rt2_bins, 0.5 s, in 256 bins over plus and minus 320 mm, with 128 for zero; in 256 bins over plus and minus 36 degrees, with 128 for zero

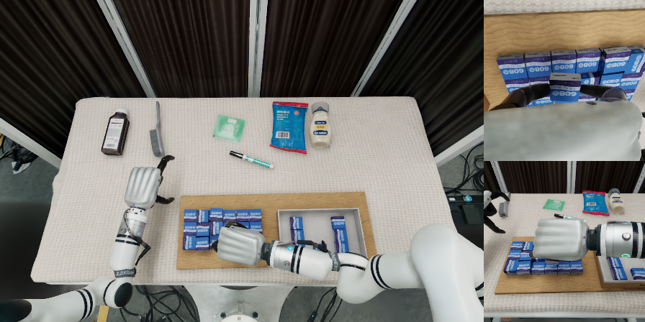R 314 22 82, 27 16 -95, -3 99 15, 33, tips -3 97 119, -14 128 140, -19 78 87, -34 80 74, -52 78 70. L 480 196 90, 41 -56 -72, 85 -4 52, 105, tips 9 67 142, 20 161 140, 24 79 86, 38 78 74, 53 77 64. Camera 198 -2 873, 40 0 -92, 1 -100 0

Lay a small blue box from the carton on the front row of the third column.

0 127 135 124 128 128 128 231 128 128 128 128 128 128 128 128 128 128 128 128 128 128 128 128 128 128 128 128 128 0 128 128 128 128 128 128 128 128 128 128 128 128 128 128 128
